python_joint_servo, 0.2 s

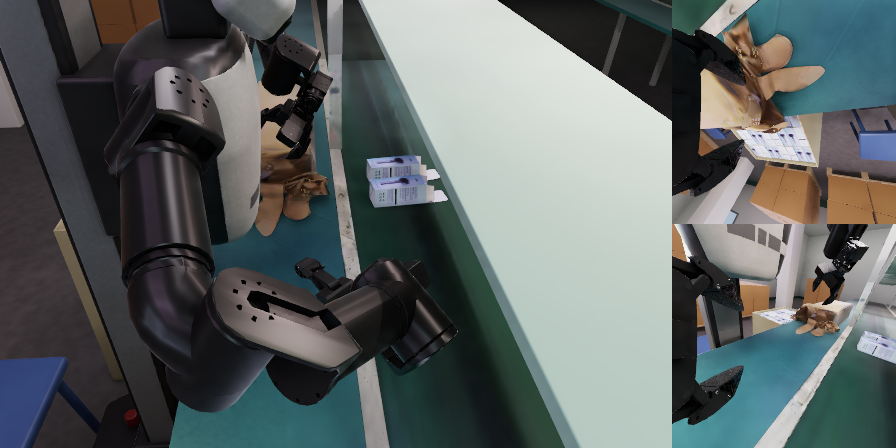R joints -54 -73 78 -117 -93 58 37, 176 -121 170, -41 78 -47, 39 -32 -86, 92. L joints 9 103 -30 -156 -23 55 -100, 87 407 196, -52 38 -77, -79 14 60, 92. Camera 181 -809 818, 6 81 -58, 100 -7 0
right.servo_j([-0.951, -1.268, 1.369, -2.043, -1.619, 1.008, 0.650])
right.gripper.move(0.092)
left.servo_j([0.152, 1.789, -0.528, -2.720, -0.394, 0.951, -1.748])
left.gripper.move(0.092)

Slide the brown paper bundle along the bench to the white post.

left.servo_j([0.210, 1.847, -0.449, -2.738, -0.296, 0.970, -1.681])
